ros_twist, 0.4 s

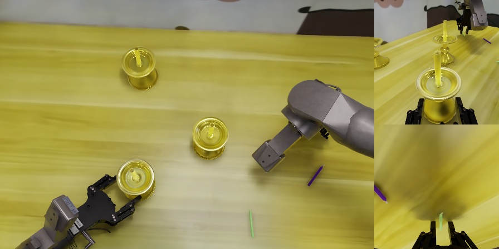R 505 -234 20, 25 -30 -92, 77 64 0, 20. L 335 163 42, 64 -73 -24, -75 -66 0, 52. Camera 156 33 971, 33 1 -94, 4 -100 0

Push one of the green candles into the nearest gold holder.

right_twist: {linear: {x: -0.001, y: 0.000, z: -0.015}, angular: {x: 0.00, y: 0.00, z: 0.00}}
right_gripper: {position: 0.019}
left_twist: {linear: {x: 0.004, y: -0.003, z: -0.003}, angular: {x: 0.00, y: 0.00, z: 0.00}}
left_gripper: {position: 0.052}
